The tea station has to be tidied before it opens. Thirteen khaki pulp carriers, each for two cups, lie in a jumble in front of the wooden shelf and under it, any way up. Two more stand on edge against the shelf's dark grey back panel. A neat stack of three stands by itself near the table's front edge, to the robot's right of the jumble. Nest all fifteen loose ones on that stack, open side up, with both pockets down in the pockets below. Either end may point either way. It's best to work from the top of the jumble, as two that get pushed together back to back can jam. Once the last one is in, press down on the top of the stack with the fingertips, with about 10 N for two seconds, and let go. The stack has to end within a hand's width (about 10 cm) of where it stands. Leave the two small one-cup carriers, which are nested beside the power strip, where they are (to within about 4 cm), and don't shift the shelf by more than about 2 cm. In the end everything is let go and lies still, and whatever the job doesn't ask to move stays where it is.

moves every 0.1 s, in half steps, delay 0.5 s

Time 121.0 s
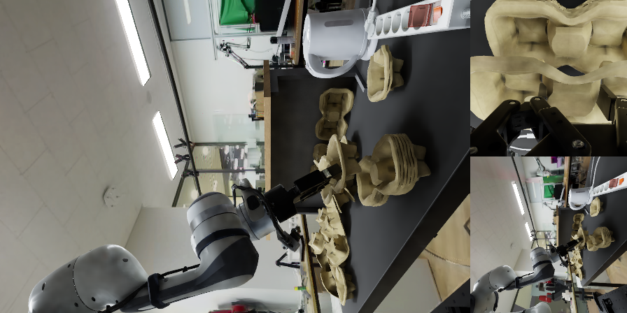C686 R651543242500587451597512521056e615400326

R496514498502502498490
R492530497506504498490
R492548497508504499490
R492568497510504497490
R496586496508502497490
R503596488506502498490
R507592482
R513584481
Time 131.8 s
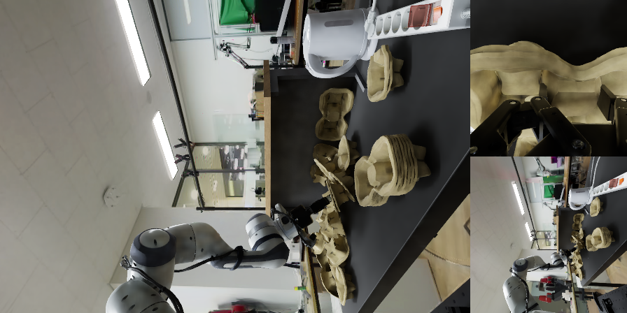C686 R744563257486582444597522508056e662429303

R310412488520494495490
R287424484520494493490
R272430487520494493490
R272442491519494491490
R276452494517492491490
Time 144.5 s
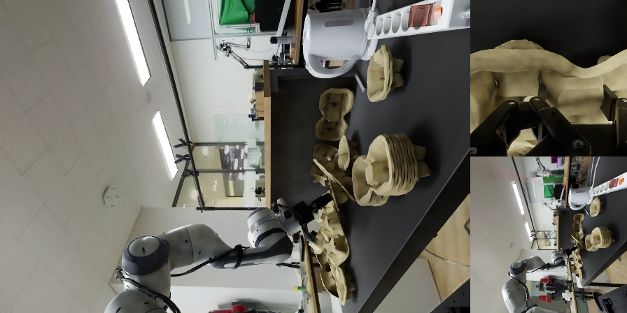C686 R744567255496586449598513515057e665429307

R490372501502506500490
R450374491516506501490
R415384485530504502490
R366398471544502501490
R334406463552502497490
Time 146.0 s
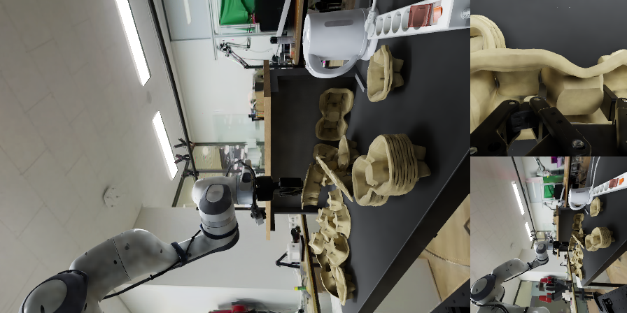C686 R694539250501600500597499525057e627404318

R393500479471502484490
R431494484477502488490
R477484488485502491490
R507476488488502493490
R519474487492502493490
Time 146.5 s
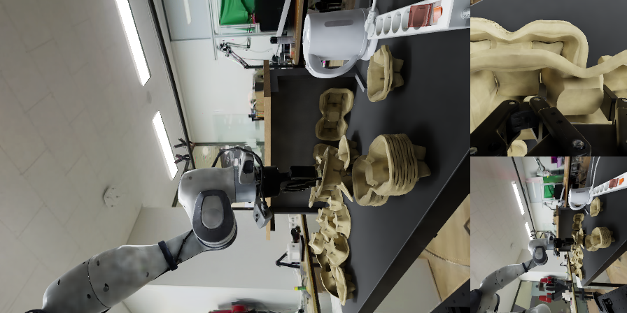C686 R660542245515598491595488528057e619400328

R521472487494502494490
R517474487494502494490
R515474487496504494490
R513476489496502496490
R510482493
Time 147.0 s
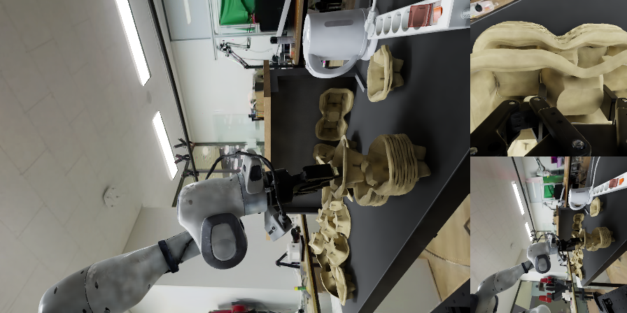C686 R649545244517597483595488530057e617400330

R508490497
R504498500
R502502502
R502504502
R502504502
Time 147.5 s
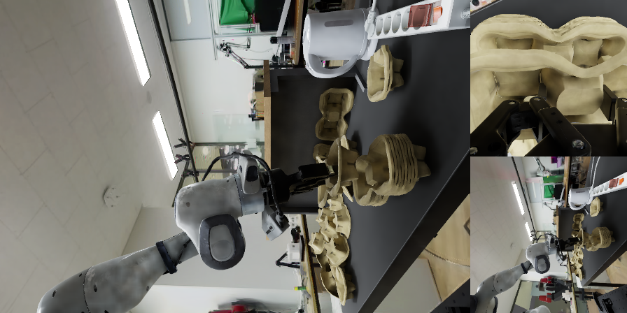C686 R651542242519596480595487530057e616399331

hold
hold
hold
hold
hold
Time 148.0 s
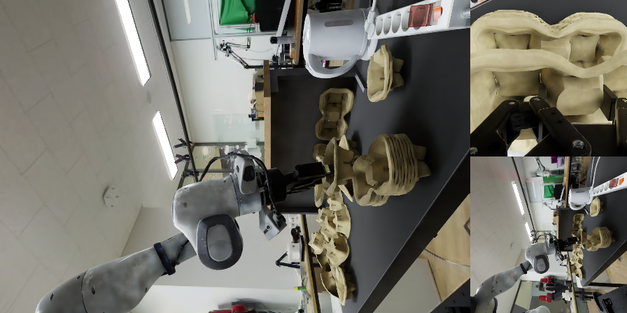C686 R651541243520596480595487529057e616399332

hold
R494514494494502500490
R489526489488502499490
R485536487484502499490
R481548487484500503490
R481558489488498507490
R483562485491498509490
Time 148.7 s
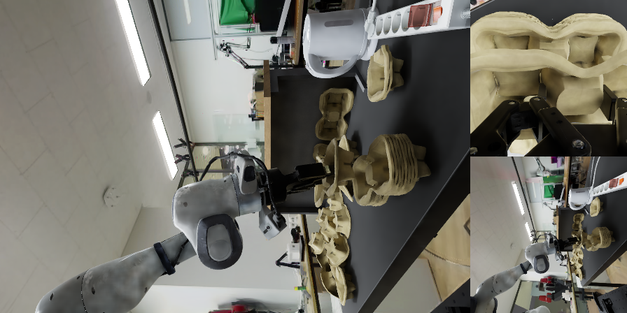C686 R652541243521596480595485528057e616399331

R483572483495498512490
R481580483497500512490
R479578485499500512490
R479574487501498514490
R477564490501498514490
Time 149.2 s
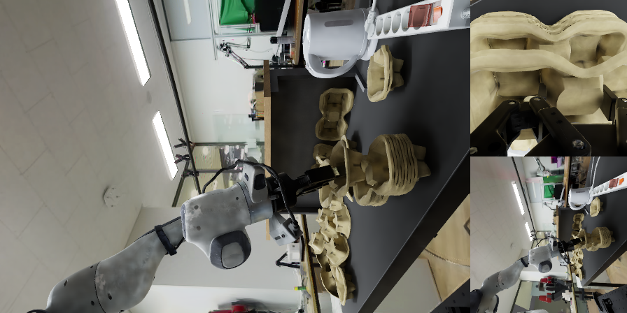C686 R652547243525593472595483528057e621401324

R472572506505498514490
R469574514507498514490
R467578518509498515490
R467578522511498515490
R466578526513498515490
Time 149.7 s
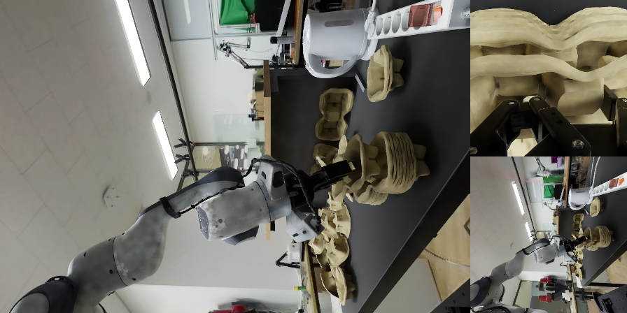C686 R653553239525591468595483528058e626404315

R464580528513498515524
R464582530513498515524
R464582530513498515524
R464578528513498515521
R500500500500500500508
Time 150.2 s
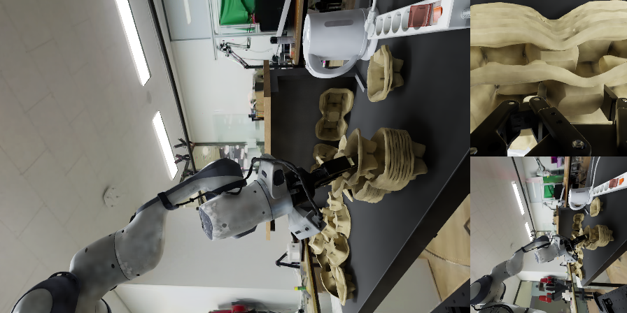C686 R654553237525591466595484528058e628405313

R500500500
hold
R494500506
R489504509
R487504511
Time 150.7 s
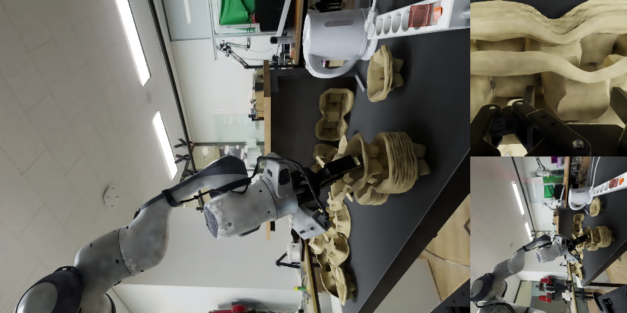C686 R654556237525591468595484528082e629406312

R485504511
R485504511
R483504515
R483502519
R478498525
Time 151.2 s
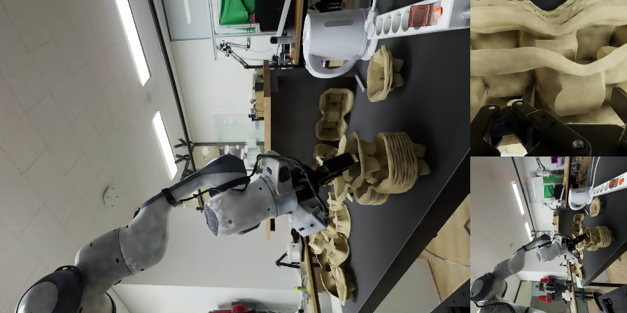C686 R656555236527590467594482528082e629406311

R476494533
R476492533
R478490531
R482488525
R485490519
R487492515
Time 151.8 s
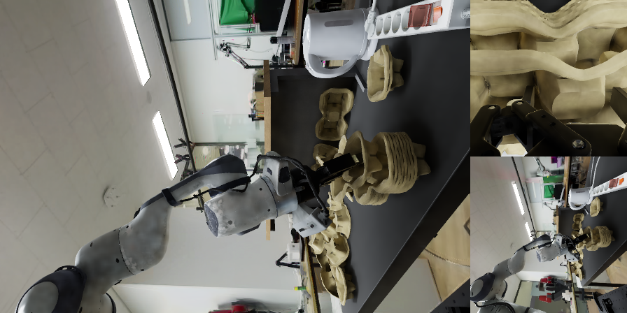C686 R655555237526591467595483528082e629406312

R489494513
R489494511500500502460
R489494511500500502460
R489494511500500502460
R493494508500500500460
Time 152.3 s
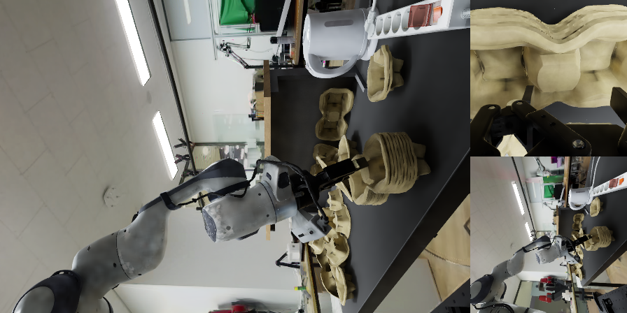C686 R654555239526591468595483528082e628405313

R500496506500500500460
R502498502500500500460
R502500500500500500467
R502502498500500500482
hold
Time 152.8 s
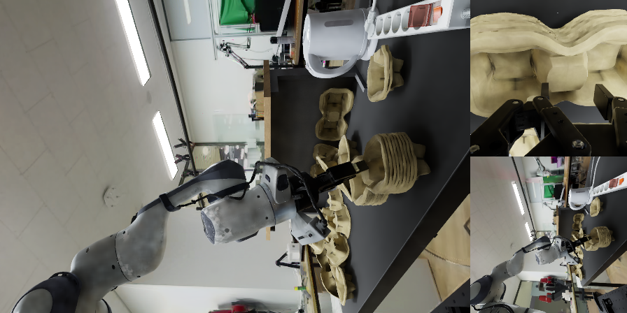C686 R652554241525591468595484527041e627405314

hold
hold
hold
hold
hold
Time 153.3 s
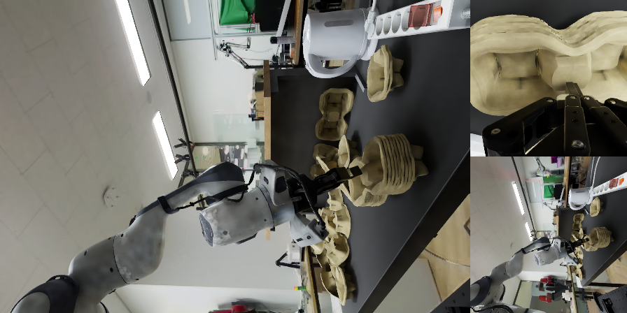C686 R652554241525591467595484528000e627404315

hold
hold
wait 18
R498490500
R498482500
R498460500
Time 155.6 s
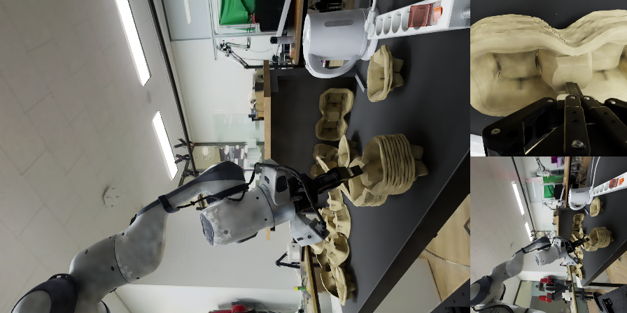C686 R652554241525591468595484527000e626404315

R498436500
R503430510
R506430524498496500500
R506438532498494500500
R502444534500492502500
R515452543502486506500
R527458552503482510500
R538464561505478510540
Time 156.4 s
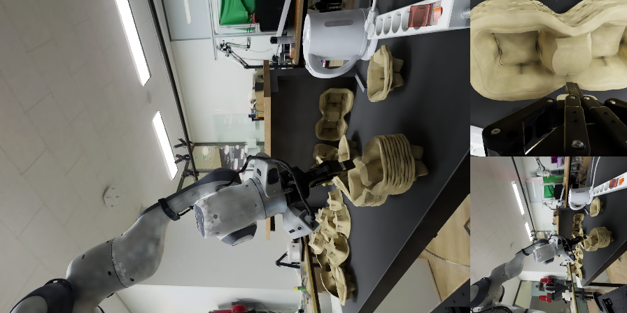C686 R654548238524592468595484527000e624403320

R542466567507476510540
R573460587511456519540
R603452605514438529540
R629448620514426535540
R640446623510422537540
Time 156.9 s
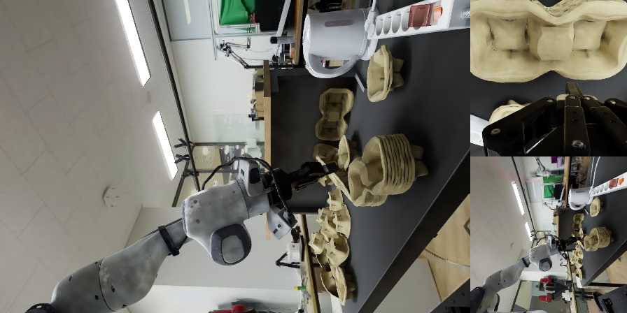C686 R659542240523593471593488535000e620400328

R643452617508418535537
R643462613506418532525
R645474610504416530513
R650484606504414530500
R656498604504412528500
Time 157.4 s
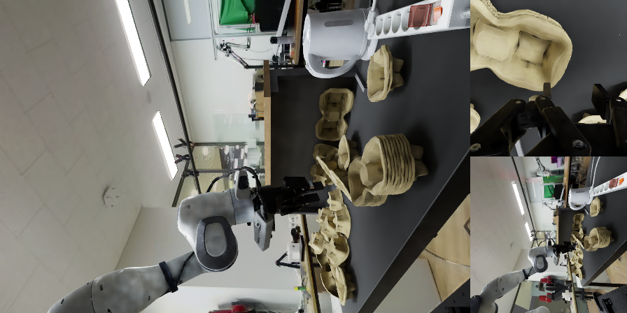C686 R681536258517598488573496568060e619399338

R660508600504412528500
R662516599502412528500
R664520597500412528500
R666526595496412528500
R668528593492412530500
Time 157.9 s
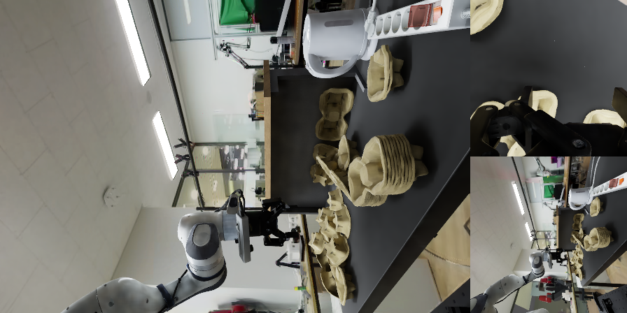C686 R710528280504600495528504596085e625400338

R670534593490412531500
R672538593486412533500
R665540585484420533500
R656540574482428531500
R621534548484446525500
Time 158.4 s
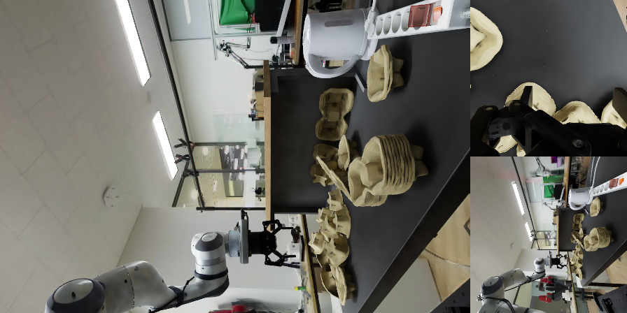C686 R743530303490599491465505593085e645410322

R593524526485462519500
R558510500487478511500
R533494484490488505500
R517486479490494501500
R509482479488496499500
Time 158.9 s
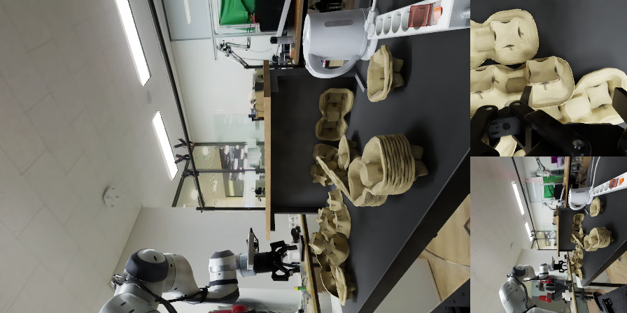C686 R769538321480595478425499566085e668427317

R505482484488496499500
R503484486488496501500
R501486492492498501500
R502490498
R502494502
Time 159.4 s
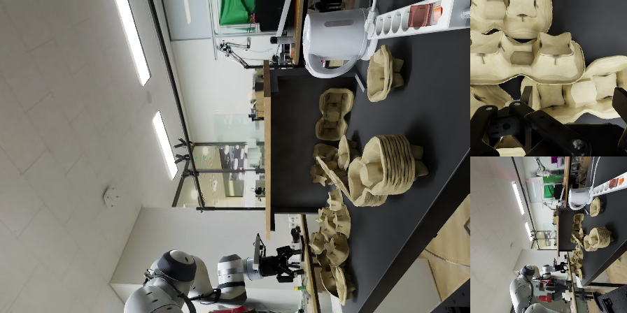C686 R774540322478595477421497562085e676436319

hold
hold
hold
hold
hold
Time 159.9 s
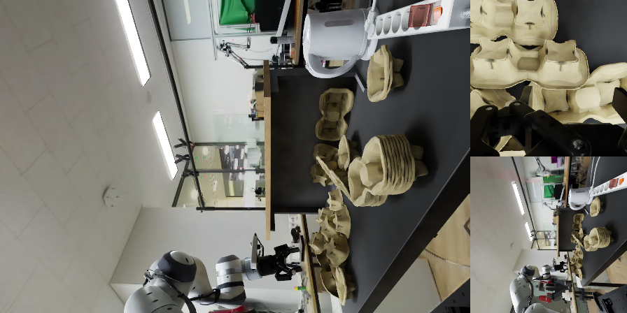C686 R774538320478594472420499560085e676436320

hold
hold
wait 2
R489532485
R480560471500500498500
R467596450502500496500
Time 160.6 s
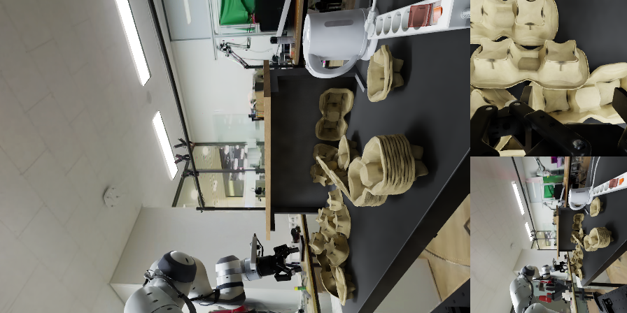C686 R774538320478593472421499561085e677437320

R456624437504500494500
R456622441504500494500
R457610451504500494500
R470582472
R479562487
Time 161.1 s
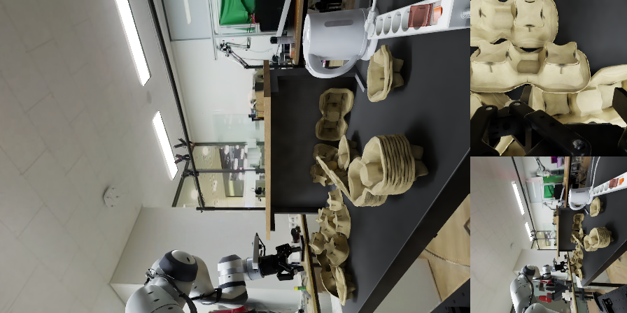C686 R773543318477593472421499561085e677438318

R486542495
R488530495e500496504
R490520495e498492506
R492512493
R494504500
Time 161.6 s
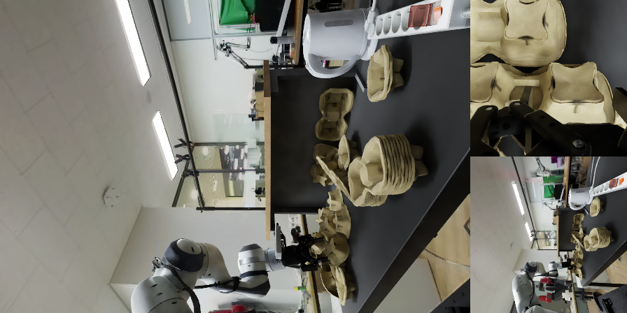C686 R767564308478594474422499562085e677442311

R494498502
R494498504
R494498502
R494498502
R494498500
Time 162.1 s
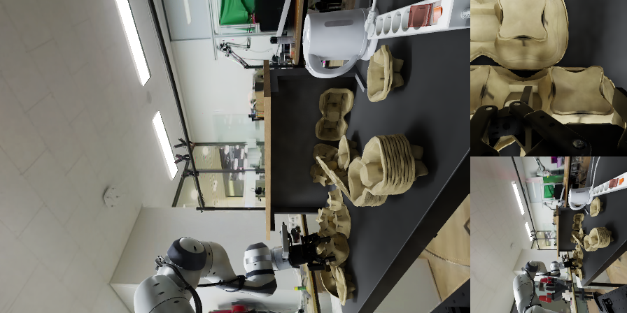C686 R766567308479594474421499562085e677444311

R494498500500500498460
R492496499500500498460
R492494501500500500460
R492492501500500500460
R492492501500500500460
R494494504500502500460
R498496504500502500460
hold
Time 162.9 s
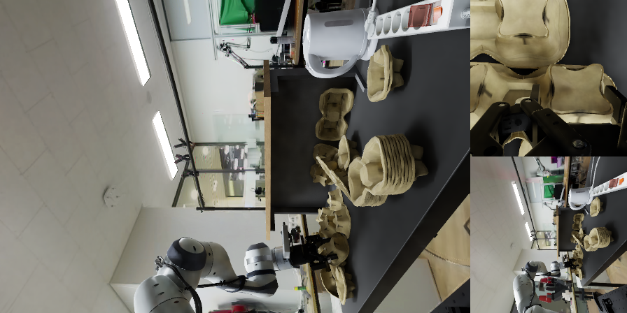C686 R766568308480594473421500561066e677443311

hold
hold
hold
hold
hold
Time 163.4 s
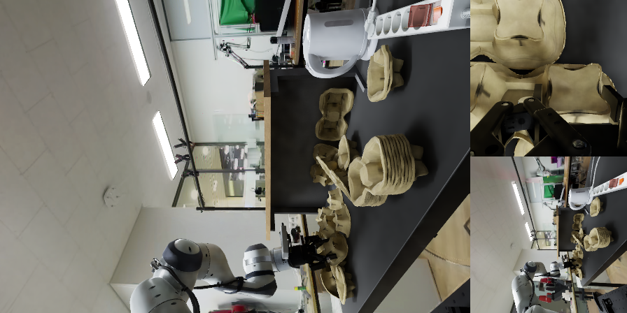C686 R765567308480594473421501562066e676441312

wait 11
R500492498
R498482494
R493450488
R485420481
R470392472504496500490
R452374467504492502490
R414368464512482501490
R380370464520472499490
R338380460530460496490
R311390452539452492490
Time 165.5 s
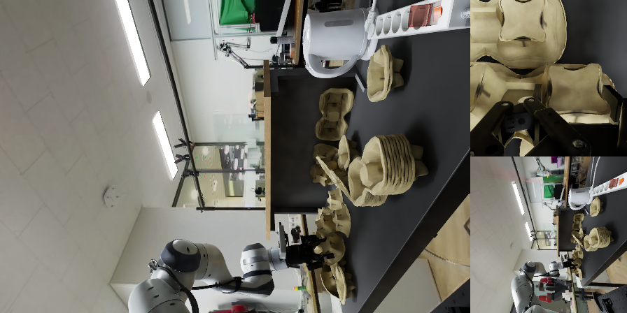C686 R767561307481595474422502563066e673437311

R295416445543448491490
R333452453526460494490
R341472456522462493490
R385490481516472497490
R379502478526466494490
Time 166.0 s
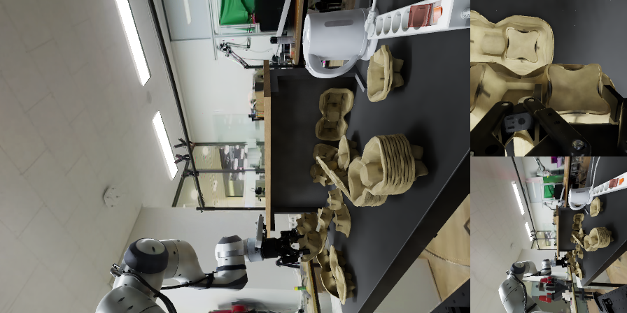C686 R754538302487599491413493550066e656421309

R403506480518472495490e462470558
R380514466531464492490
R357536455543458489490
R331556445557452488490
R325582441565454488490
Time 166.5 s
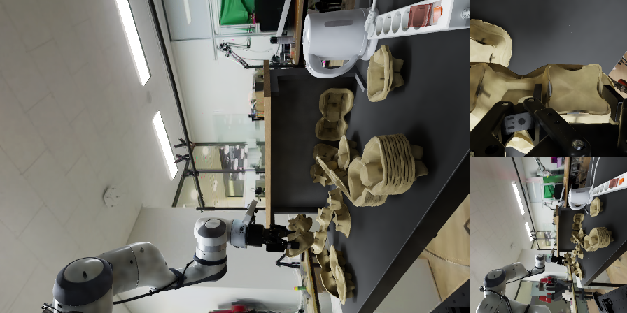C686 R730531295492599512405489527066e634407314

R341602448573456487490
R386614471567466486490
R423618479557472488490
R463606490539480490490
R486590495522484493490
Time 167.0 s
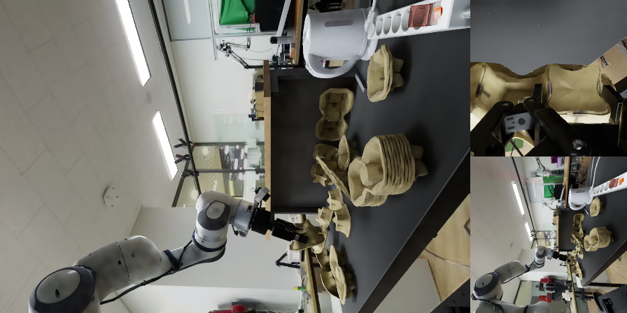C686 R701539285491591541400491497066e627409307

R496568498510486497490
R496550496500488498490
R496536494496488500490
R493526492494490500490e499516486
R491516491494490500490e497510490
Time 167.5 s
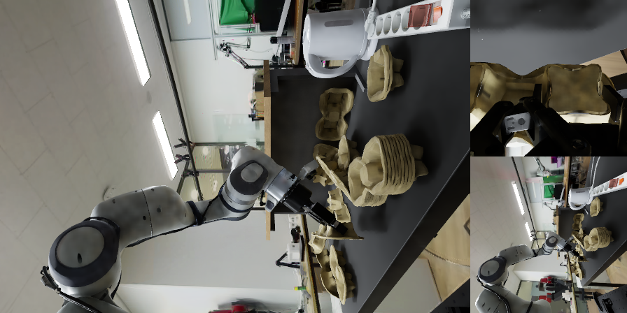C686 R689559282492575565401501486066e622421285

R491512491494492500490
R493510492496494500518
R492510493496494500518
R492508493496494502518
R490508493496494502515
